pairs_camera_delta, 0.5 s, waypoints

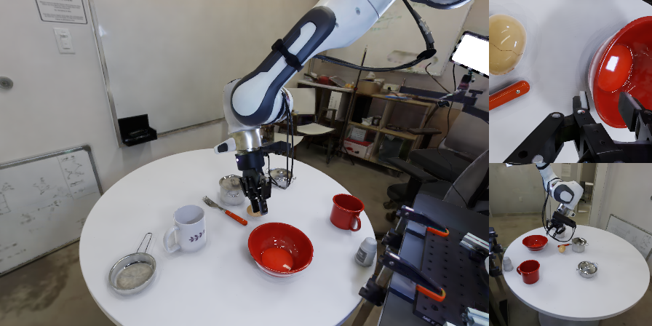R 41 127 648, 19 98 7, 49 -3 -87, 37. Camera 510, 6 -88 -47

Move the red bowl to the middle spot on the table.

position x=+9 y=+48 z=+5 rotation rx=+0.0 ry=+0.2 rz=+0.1 grip=-1
